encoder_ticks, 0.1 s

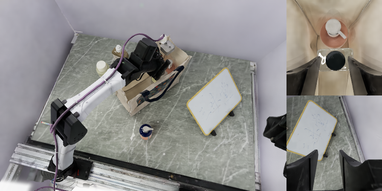R joints -13 66 93 -56 1 0, 290 -374 384, 85 -21 -48, -24 -97 0, 43. L joints -30 128 119 -29 7 6, 513 -13 183, 62 -51 -60, -64 -77 -1, 54. Camera 127 -34 811, 35 10 -93, 22 -98 -2
1903,2798,3107,1408,2059,2050,43,1707,3501,3403,1716,2131,2120,54

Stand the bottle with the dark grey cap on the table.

1903,2798,3107,1408,2059,2050,44,1704,3491,3386,1737,2135,2121,54
